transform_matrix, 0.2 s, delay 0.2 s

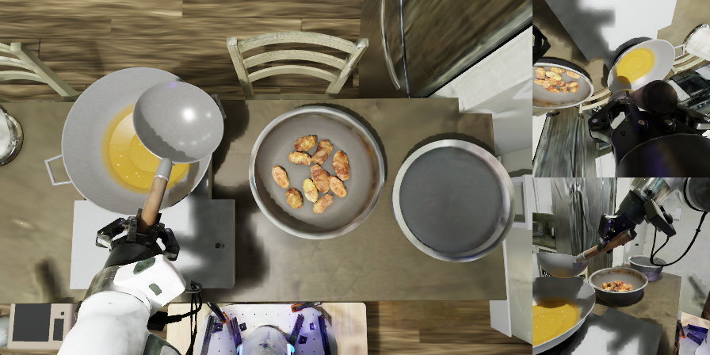R 439 218 392, 56 12 -82, 25 92 30, 31. Camera 454 -13 1011, 10 1 -99, -1 -100 -1
matrix: -0.790 0.245 0.561 0.439 0.369 0.922 0.116 0.218 -0.489 0.299 -0.819 0.392; gripper: 0.031

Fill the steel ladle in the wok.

matrix: -0.756 0.112 0.645 0.431 0.177 0.984 0.037 0.263 -0.630 0.142 -0.764 0.342; gripper: 0.000
